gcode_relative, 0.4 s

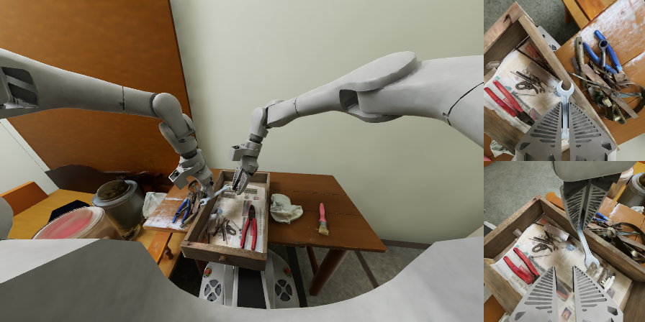R 251 51 136, -21 33 -92, 85 52 0, 35. L 228 172 124, 16 -15 -98, 70 71 1, 11. Base. Camera -239 22 582, 86 1 -51, 0 -100 -1

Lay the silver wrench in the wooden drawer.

T1 G91 G1 X0.0 Y0.0 Z0.0 A0.0 B0.0 C0.0 S35.6
T2 G91 G1 X-7.4 Y-23.8 Z-2.0 A0.1 B0.5 C-6.7 S0.0
